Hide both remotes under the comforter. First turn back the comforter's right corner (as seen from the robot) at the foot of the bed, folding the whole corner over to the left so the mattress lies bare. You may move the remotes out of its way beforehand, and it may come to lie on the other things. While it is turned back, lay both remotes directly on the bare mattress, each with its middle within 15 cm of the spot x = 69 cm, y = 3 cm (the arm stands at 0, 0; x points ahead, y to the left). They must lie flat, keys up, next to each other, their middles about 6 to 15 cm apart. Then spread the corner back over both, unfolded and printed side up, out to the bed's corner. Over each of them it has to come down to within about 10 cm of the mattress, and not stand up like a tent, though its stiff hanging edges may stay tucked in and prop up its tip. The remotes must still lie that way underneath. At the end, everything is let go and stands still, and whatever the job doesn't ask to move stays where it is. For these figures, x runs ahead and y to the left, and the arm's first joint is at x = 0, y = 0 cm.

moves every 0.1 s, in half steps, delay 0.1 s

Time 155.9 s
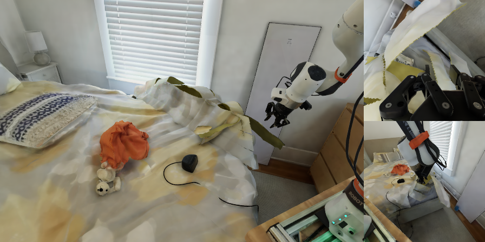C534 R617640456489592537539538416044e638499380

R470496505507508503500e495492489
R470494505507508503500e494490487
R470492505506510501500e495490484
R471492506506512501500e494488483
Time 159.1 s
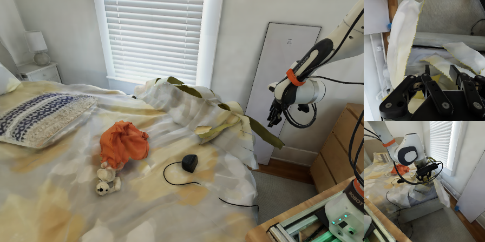C534 R620641456496598520476518405044e633493370

R503514399478510514500e497482464
R498512400479508515500e497482464
R492510401480508517500e499482465
R489508403481508519500e499484465
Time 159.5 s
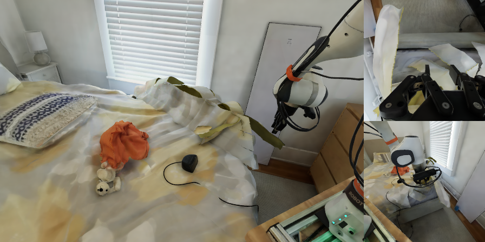C534 R622645446490599512469508405044e633492369

R486506405484508520500e499484465
R480506408487506520500e499484465
R475504412487506520500e500484467
R473502415489506521500e500484467
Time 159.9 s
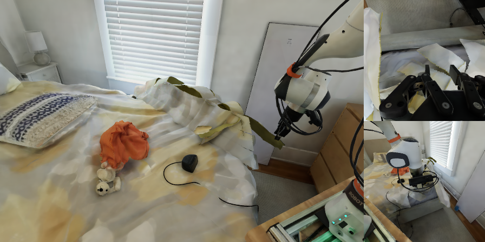C534 R622647436482598507463500407044e633491367

R472498421491506520500e500484467
R469496425494506520500e500484467
R468494430494506520500e502484466
R468492433496506519500e503486467
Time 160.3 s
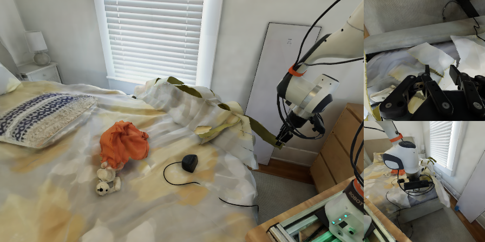C534 R620649428475597506458495409044e632490366

R469492439498506520500e503486467
R468490442498506520500e503486467
R467490447499506517500e501486468
R469490451501506516500e503486470
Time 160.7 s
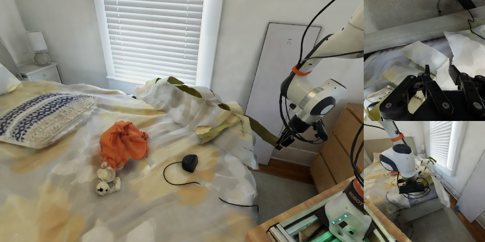C534 R618650422469595507454491411044e632490364

R470488455501504516500e503488470
R471488457501504516500e504488472
R472486463501504513500e504488472
R474486467501504513500e504488472
